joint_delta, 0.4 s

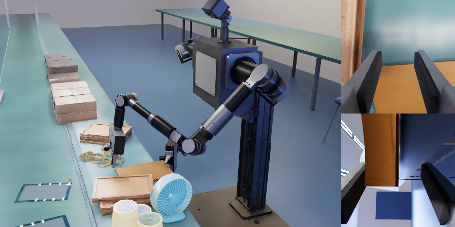R joints 72 -109 -88 -73 93 60 -42, 372 41 3, 55 83 1, 0 1 -100, 40. L joints -130 -99 142 -80 -19 106 -52, 640 102 97, 16 0 -99, -6 -100 -1, 25. Torso joints 531. Base. Head 0 49. Camera 936 1628 894, -33 -88 -34, -94 35 0

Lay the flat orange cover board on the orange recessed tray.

R500500500497498496500460 B500500500
